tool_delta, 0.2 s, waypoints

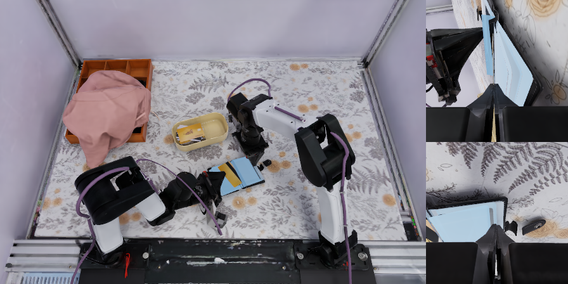R 114 939 466, 0 100 0, 92 0 40, 0. L 15 922 405, 84 39 38, -35 92 -18, 0. Camera 964, -1 87 50, 100 2 0

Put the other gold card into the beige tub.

R495502514499499500500 L500481501508501502499
